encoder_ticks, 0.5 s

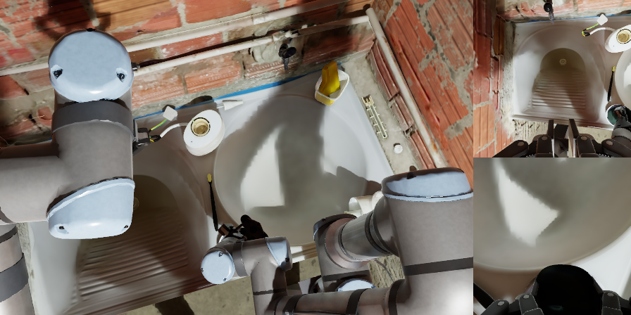R joints -9 -86 -149 -50 74 144, 239 -83 46, 22 -30 -93, -88 -48 -6, 56. L joints -101 -83 -67 -118 105 -11, 376 130 581, 8 24 -97, 1 -97 -24, 20. Camera 118 -20 1201, 30 -9 -95, -28 -96 0
1942,1067,355,1476,2895,3689,56,897,1106,1287,703,3240,1919,20

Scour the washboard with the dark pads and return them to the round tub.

1941,1052,349,1498,2895,3688,82,897,1106,1287,703,3240,1919,60
